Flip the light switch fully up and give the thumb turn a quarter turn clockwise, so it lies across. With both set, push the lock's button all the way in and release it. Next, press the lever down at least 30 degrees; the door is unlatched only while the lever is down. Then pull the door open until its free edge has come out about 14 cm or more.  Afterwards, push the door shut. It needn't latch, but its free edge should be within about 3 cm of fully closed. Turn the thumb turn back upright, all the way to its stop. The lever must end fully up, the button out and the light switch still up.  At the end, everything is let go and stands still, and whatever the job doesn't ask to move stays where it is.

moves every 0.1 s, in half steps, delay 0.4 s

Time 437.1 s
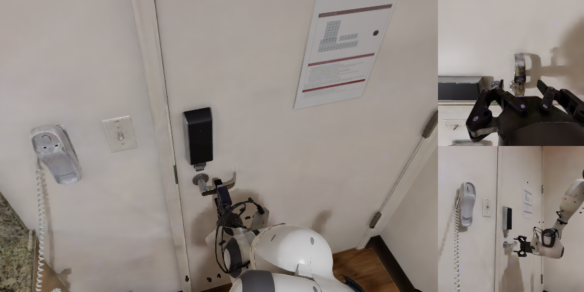C546 R499725425472500596500600500089e531628296

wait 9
R500498498500500500460
R500498498500500502460
R500498498500500502460
R500498498498500502460e520504496
R500500498498500509460e528508495
R502504498496500513460
R504514497492500524469
R502524498490500536478
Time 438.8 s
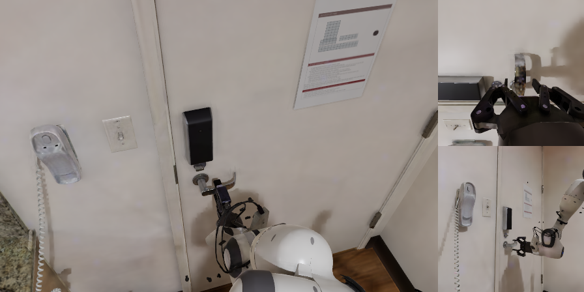C546 R499725425472500596500600499059e532628296

R498524500488500547488
R496524501486498554489e541540501
R494526499484498558489e544544498
R492526499485498560489
R492526499485500560490
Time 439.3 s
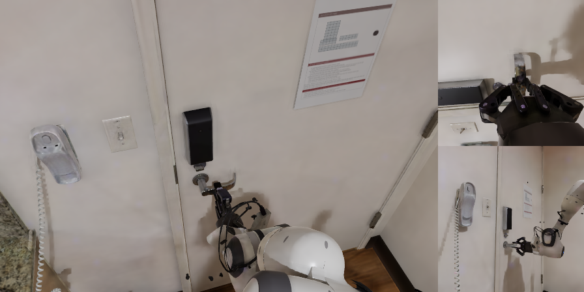C546 R499726425472501596489599496031e536629295

R488524502485500560490
R490520500488500547490
R492516499490498536490
R499512486494496523490
R505510471497494517490e528506489
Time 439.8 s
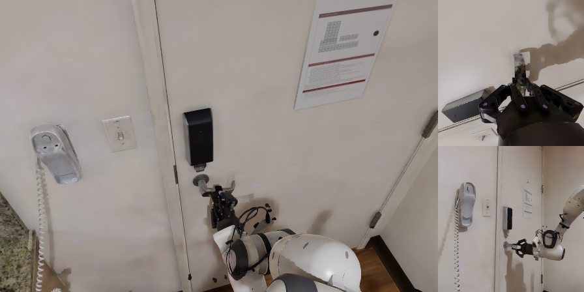C546 R499729424472501596455588486031e542634294

R516508446498490511490e539490479
R528508422498488509490
R524508431498490509490
R531508417497490507490
R538506408497488507490
